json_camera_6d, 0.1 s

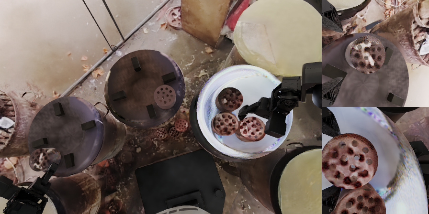R 385 75 748, -1 48 88, -91 -36 18, 92. L -506 283 774, -34 -20 92, 66 -75 8, 91. Camera 857, -10 -19 -98
{"right": {"position": [0.385, 0.075, 0.748], "rotation": [-0.403, 0.798, -0.448, -0.915, -0.360, 0.184], "gripper": 0.092}, "left": {"position": [-0.506, 0.283, 0.774], "rotation": [-0.671, -0.636, -0.381, 0.660, -0.747, 0.084], "gripper": 0.091}}

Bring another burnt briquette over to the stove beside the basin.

{"right": {"position": [0.387, 0.077, 0.748], "rotation": [-0.405, 0.795, -0.453, -0.914, -0.358, 0.188], "gripper": 0.092}, "left": {"position": [-0.506, 0.283, 0.775], "rotation": [-0.671, -0.636, -0.381, 0.659, -0.747, 0.084], "gripper": 0.091}}
